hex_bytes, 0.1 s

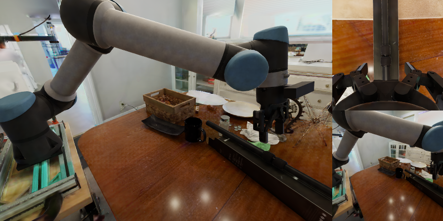R 311 294 376, 12 97 -23, -87 0 -49, 76. Camera 462, -3 45 89, 100 6 0

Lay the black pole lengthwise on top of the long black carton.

7E57FF75C7F87FB7FE072
